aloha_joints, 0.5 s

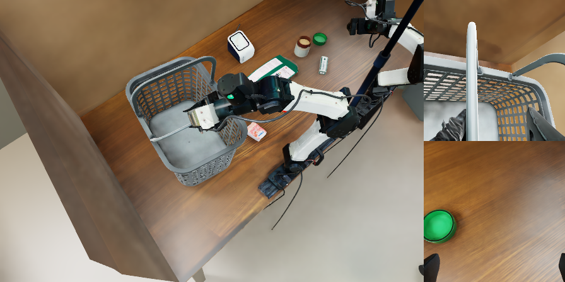R joints -34 56 35 -20 0 0, 254 -420 158, 63 -42 -66, -55 -83 0, 100. L joints 53 75 96 -52 5 -42, 233 535 413, 59 63 -49, 75 -23 62, 42. Camera -178 797 1194, 36 -30 -89, -65 -76 -1
[0.924, 1.302, 1.683, -0.905, 0.088, -0.738, 0.42, -0.585, 0.978, 0.605, -0.352, -0.005, 0.000, 0.99]

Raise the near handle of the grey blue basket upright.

[0.697, 1.566, 2.084, -1.115, -0.196, -0.623, 0.39, -0.585, 0.978, 0.605, -0.352, -0.005, 0.000, 1.00]
